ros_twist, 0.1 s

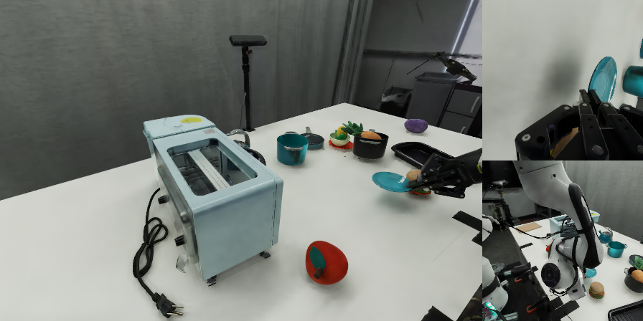R 433 -130 66, 68 28 -68, 63 26 73, 4. Camera 272 546 458, 71 -49 -50, -57 -82 -2

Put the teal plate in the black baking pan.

twist: {linear: {x: -0.004, y: -0.004, z: 0.001}, angular: {x: 0.00, y: 0.00, z: 0.00}}
gripper: {position: 0.000}
